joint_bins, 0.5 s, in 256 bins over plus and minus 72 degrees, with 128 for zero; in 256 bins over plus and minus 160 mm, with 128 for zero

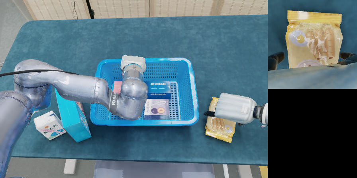R joints 4 -98 72 -68 -50 -59 -129, 323 -233 32, 2 0 -100, 26 97 1, 98, tips -12 72 136, -19 157 139, -24 80 87, -36 83 68, -53 81 63. L joints -71 -109 -42 -89 -9 87 84, 430 62 82, -10 -17 -98, 99 2 -10, 54, tips 3 87 126, 19 133 143, 23 75 89, 35 81 71, 51 82 61. Camera 3 -1 712, 53 10 -84, 8 -99 -7

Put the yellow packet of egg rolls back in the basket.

127 128 128 127 128 128 128 61 130 139 121 127 118 130 128 128 128 128 128 128 128 128 128 128 128 128 128 128 128 128 148 128 128 128 128 128 128 128 128 128 128 128 128 128 128 128
